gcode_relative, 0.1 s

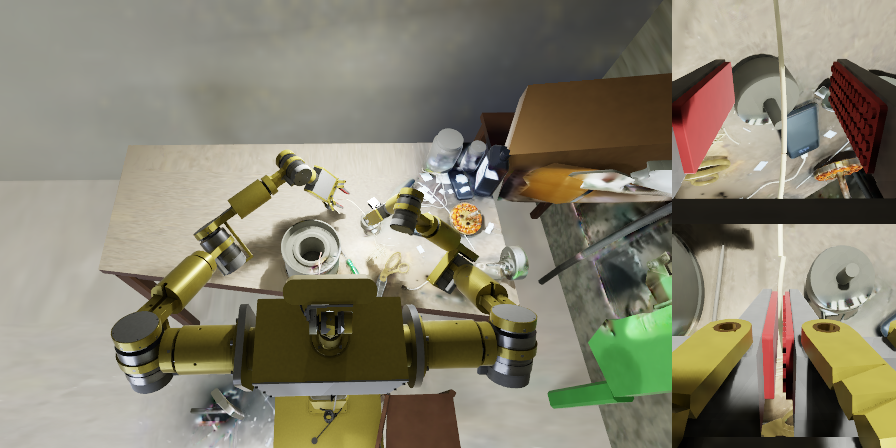R 471 -144 201, 31 21 -93, 56 -83 0, 2. L 586 -60 146, 13 -51 -85, 83 -42 38, 48. Camera -164 9 1372, 47 -3 -88, -3 -100 2

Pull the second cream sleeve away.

T1 G91 G1 X0.0 Y0.0 Z0.0 A0.0 B0.0 C0.0 S2.6
T2 G91 G1 X0.2 Y-1.8 Z2.0 A0.1 B-0.1 C0.0 S46.8
